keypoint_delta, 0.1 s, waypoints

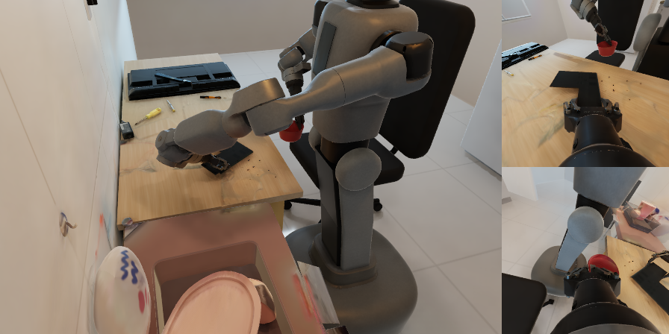R 195 693 1252, 11 69 -71, -87 -28 -40, 7. L -108 729 1069, 37 65 66, 80 14 -59, 75. Camera 754, 0 57 82, 100 0 0

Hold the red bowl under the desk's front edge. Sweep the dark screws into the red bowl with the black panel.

R500500501494498496505502502 L504503506468494524534505476
